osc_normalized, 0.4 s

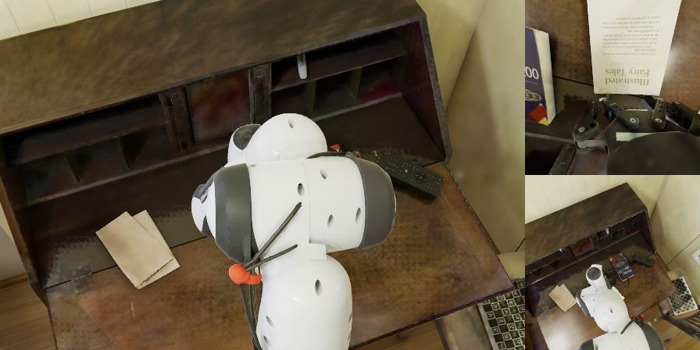R 497 -94 8, 9 2 -100, -28 96 -1, 80. Camera -158 84 1198, 53 -17 -83, -32 -95 -1

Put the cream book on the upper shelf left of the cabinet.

[-0.260, 0.026, -0.030, -0.071, 0.034, 0.217, -0.82]
